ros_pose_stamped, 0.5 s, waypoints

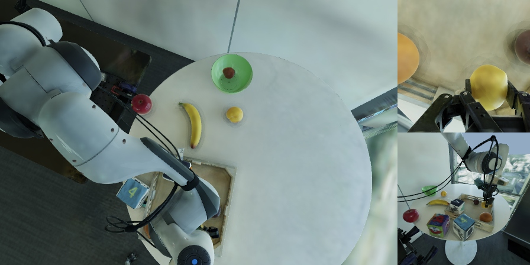R 659 -284 54, 0 3 -100, 82 57 1, 49. Camera 610 -154 977, -8 19 -98, 92 40 0
pose: {position: {x: 0.6590, y: -0.2839, z: 0.0537}, orientation: {x: -0.465, y: -0.885, z: -0.011, w: 0.008}}
gripper: {position: 0.0494}

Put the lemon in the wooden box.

pose: {position: {x: 0.6669, y: -0.2931, z: 0.0413}, orientation: {x: -0.469, y: -0.883, z: -0.003, w: 0.001}}
gripper: {position: 0.0144}
